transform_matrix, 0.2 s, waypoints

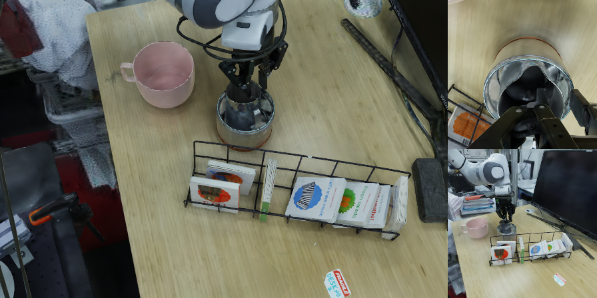R 603 162 113, 1 -17 -98, 99 13 -1, 32. Camera 329 -344 957, 17 42 -89, 92 -38 0
matrix: -0.127 0.992 0.011 0.603 0.977 0.127 -0.172 0.162 -0.172 -0.011 -0.985 0.113; gripper: 0.032

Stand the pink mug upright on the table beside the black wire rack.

matrix: -0.133 0.991 0.010 0.602 0.976 0.133 -0.172 0.163 -0.172 -0.013 -0.985 0.138
